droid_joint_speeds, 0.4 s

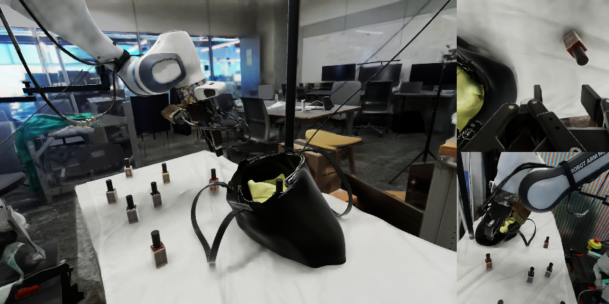R joints -128 -21 139 -114 14 145 10, 656 134 161, 28 -4 -96, 12 99 -1, 47. Camera 322 -469 389, 50 80 -32, 84 -55 -5

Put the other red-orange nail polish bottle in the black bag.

[-0.02, -0.10, 0.09, 0.08, 0.13, -0.04, -0.15, 0.47]
